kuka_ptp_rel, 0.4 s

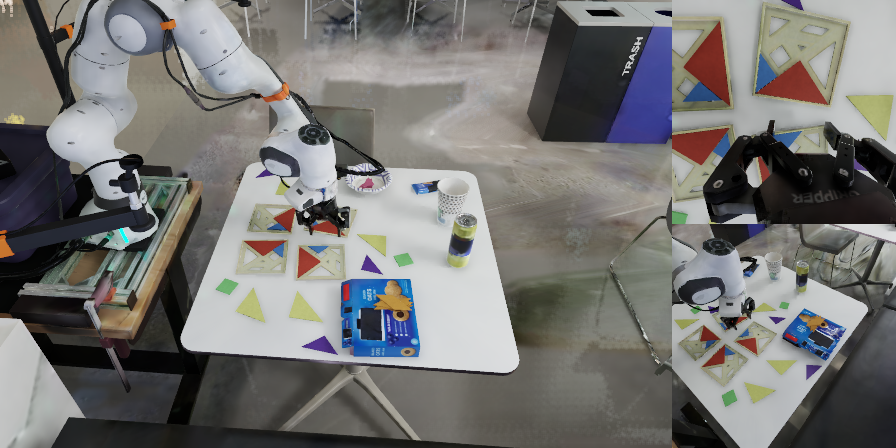R joints -8 24 7 -130 17 156 76, 540 7 38, 4 16 -99, 100 -6 3, 73. Camera 650 -979 920, -6 76 -65, 100 8 0

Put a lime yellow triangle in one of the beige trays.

PTP_REL {A1 -6.47, A2 -3.98, A3 -3.03, A4 -6.10, A5 -3.68, A6 0.45, A7 -14.13}
GRIP(73.2)
